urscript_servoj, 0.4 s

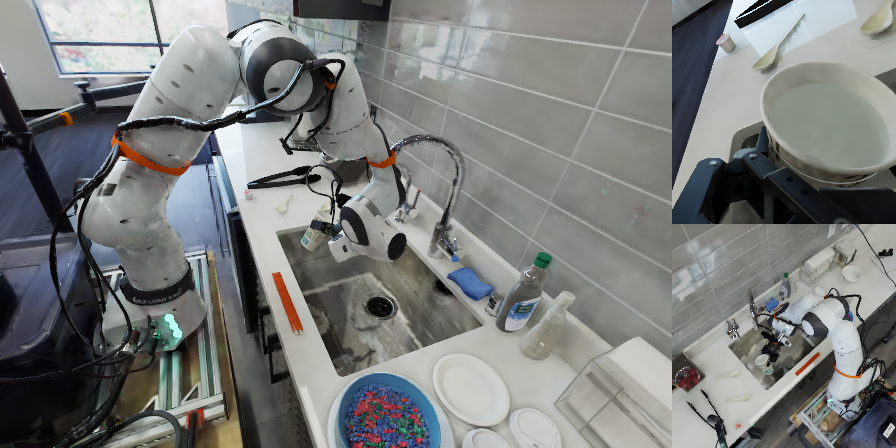R joints -10 36 9 -125 65 111 53, 435 212 49, -23 89 -38, 87 1 -50, 79. Camera 129 -602 657, 33 76 -56, 93 -36 5
servoj([-0.1722, 0.6284, 0.1649, -2.1738, 1.1276, 1.9440, 0.9246])
rq_move(26)

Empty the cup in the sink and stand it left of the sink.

servoj([-0.1832, 0.6367, 0.1333, -2.1536, 1.1370, 1.8106, 1.2793])
rq_move(27)
